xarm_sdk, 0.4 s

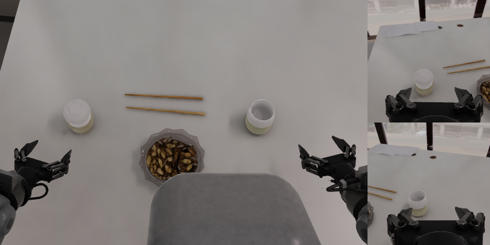R 422 -324 234, 80 22 -56, 26 -97 -2, 89. L 416 325 227, 78 -23 -58, -29 -96 -1, 89. Camera -45 6 1373, 42 0 -91, -1 -100 0
right.set_servo_cartesian([422.0, -324.3, 233.8, -178.3, -56.0, 13.6])
right.set_gripper_position(850)
left.set_servo_cartesian([416.1, 325.1, 227.5, -179.1, -54.8, -17.6])
left.set_gripper_position(850)

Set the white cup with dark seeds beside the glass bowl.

right.set_servo_cartesian([465.7, -276.5, 183.6, -178.8, -50.9, 14.2])
